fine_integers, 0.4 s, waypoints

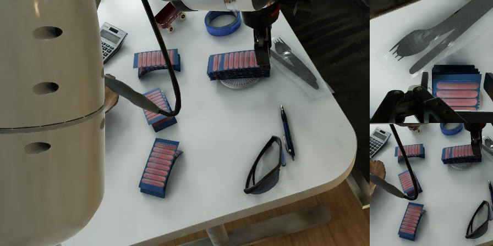R 629 -110 48, 0 0 -100, -100 -5 0, 70. Camera -17 -219 717, 54 31 -78, 18 -95 -25
62860,-11016,4837,-22754,21624,-68,7040

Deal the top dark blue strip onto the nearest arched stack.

62691,-10880,4950,-22729,21733,-45,6299
